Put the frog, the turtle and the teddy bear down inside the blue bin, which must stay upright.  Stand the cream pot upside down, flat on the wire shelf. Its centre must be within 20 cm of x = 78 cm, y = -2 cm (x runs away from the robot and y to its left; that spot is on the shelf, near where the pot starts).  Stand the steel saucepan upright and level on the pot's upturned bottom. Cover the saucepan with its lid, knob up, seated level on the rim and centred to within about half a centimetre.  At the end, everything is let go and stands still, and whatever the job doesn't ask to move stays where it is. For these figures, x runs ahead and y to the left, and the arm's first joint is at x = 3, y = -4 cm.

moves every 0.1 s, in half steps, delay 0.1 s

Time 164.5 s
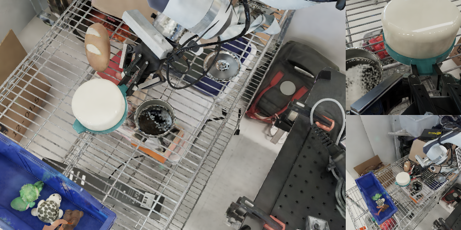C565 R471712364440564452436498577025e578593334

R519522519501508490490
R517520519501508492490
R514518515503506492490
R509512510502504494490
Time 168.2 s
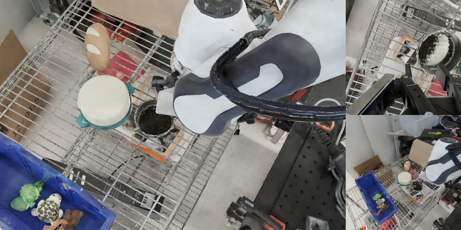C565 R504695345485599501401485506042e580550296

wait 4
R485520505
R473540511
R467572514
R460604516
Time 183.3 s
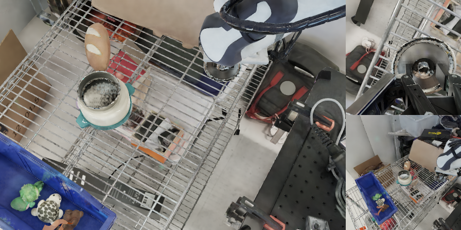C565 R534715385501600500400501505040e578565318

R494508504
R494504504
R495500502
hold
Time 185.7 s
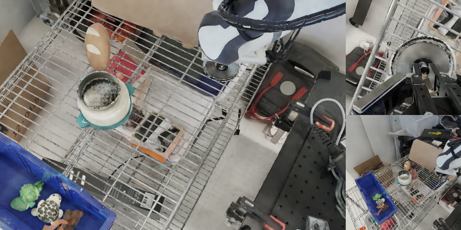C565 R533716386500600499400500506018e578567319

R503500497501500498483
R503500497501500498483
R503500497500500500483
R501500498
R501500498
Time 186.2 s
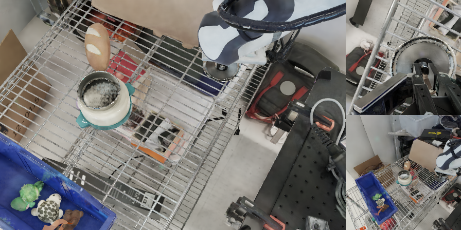C565 R533716386500600499400500506017e578566319

R501500498
R508476490
R515452482
R512404485
R505360491
R488342492
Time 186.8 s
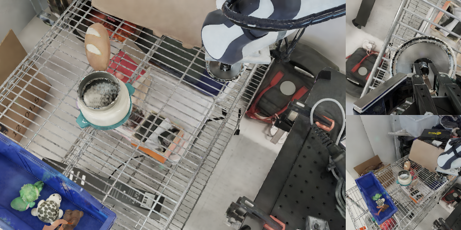C565 R535711384501600499400501506017e579562316

R477342487
R451374478
R427408472
R383446464
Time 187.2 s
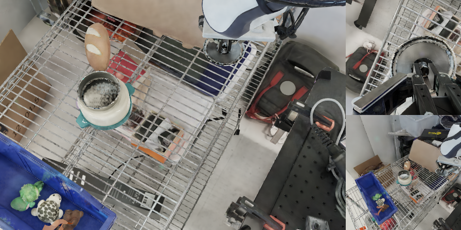C565 R530691382499600498400499506017e585552309

R347474464
R317490460
R300500460
R295510460505500498490
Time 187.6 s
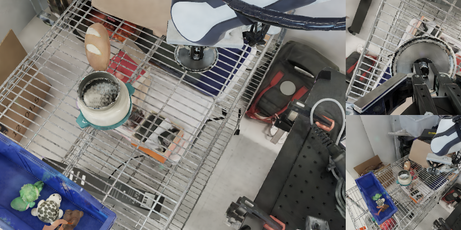C565 R511684372499600497400499506017e581552304

R295514462505500498490
R294514464505500498490
R293514468505502498490
R312514479505502498490
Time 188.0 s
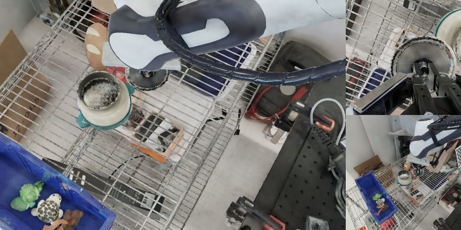C565 R484684360500600497400500505017e570562301

R329518490
R373528505
R405538517
R438542525
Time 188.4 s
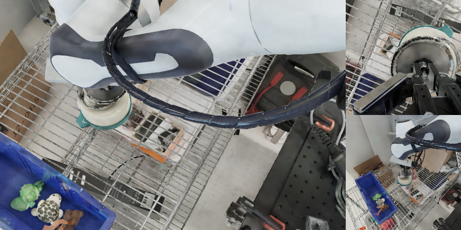C565 R463686354501600498400501505017e561576300

R459540526
R477532522
R492526516
R494514517
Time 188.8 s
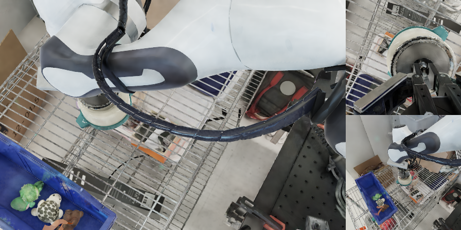C565 R459691354502600498400502505017e558584301

R491508518
R489504517
R489504517
R489504517
R489504517
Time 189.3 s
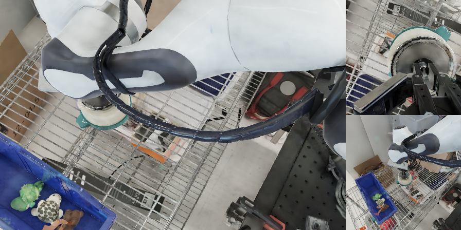C565 R460692354502600498400502505017e558584301

R488504515
R488504510
R487504506
R490502503
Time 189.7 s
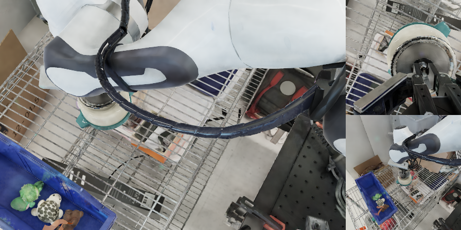C565 R460692356501600499400501506017e558585302

R493502502
R496500501
hold
hold
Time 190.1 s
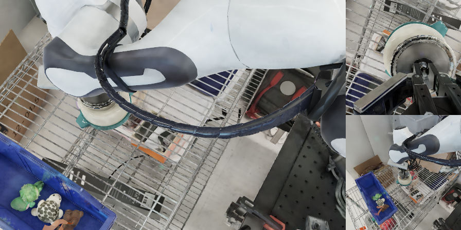C565 R458693356500600500400500506017e558586303

hold
hold
hold
R503500499500500500540
R503500499500500500540
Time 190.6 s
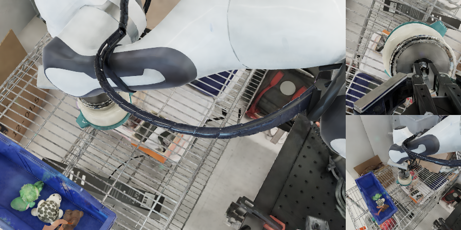C565 R458693356500600500400500506017e558586303

R503500499500500500540
R503500499500500500534
R513474494500500500525
R522450491500500500516
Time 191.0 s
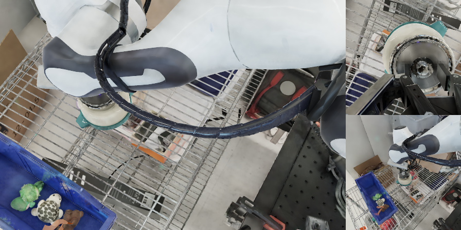C565 R458693356500600500400500506047e558585303

R523408489500500500508
R523374489
R516376491
R512392491
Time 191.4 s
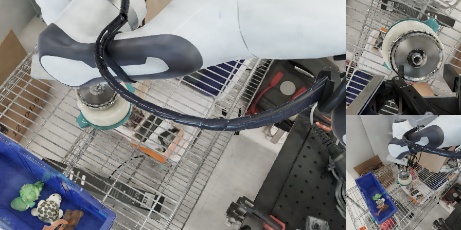C565 R457682357498600501400498506060e560581302

R513434492498500493500
R515470493498500493500
R515492495498500493500
R515500495498500495500
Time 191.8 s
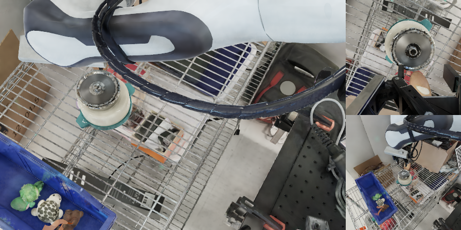C565 R457672357498600500400498506060e562576302

R512498496
R512498496
R510498497
R507496498
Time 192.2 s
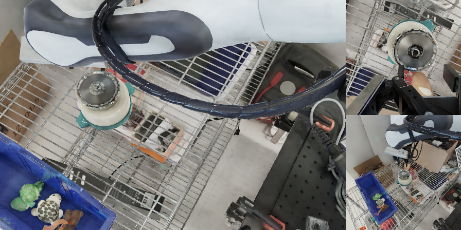C565 R458672356499600500400499506060e562576302

R503496497
R501496496
R499496496
R499496496
R499496497
R499496497
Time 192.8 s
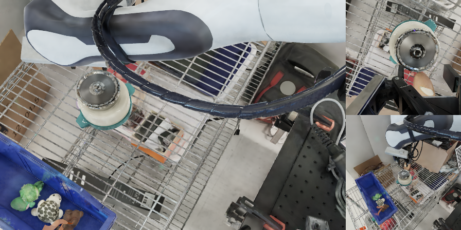C565 R458672356500600500400500506060e562576301

hold
hold
hold
hold
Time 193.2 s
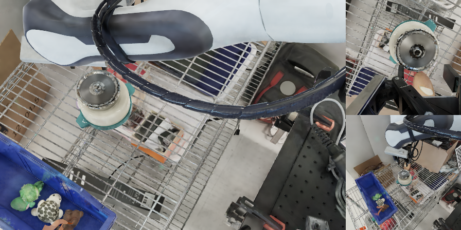C565 R458671356500600500400500506060e562576301

hold
hold
hold
hold
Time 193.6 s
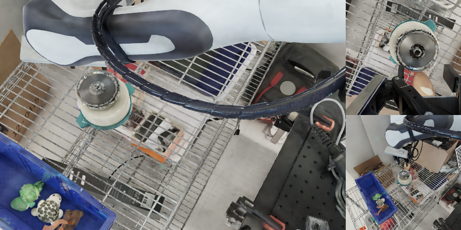C565 R458671356500600500400500506060e562576301

hold
hold
hold
hold
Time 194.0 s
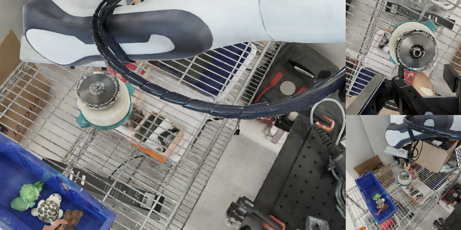C565 R458671356500600499400500506060e562576301

hold
hold
hold
hold
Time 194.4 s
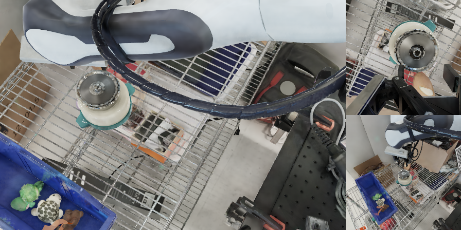C565 R458671356500600499400500506060e562576301

done
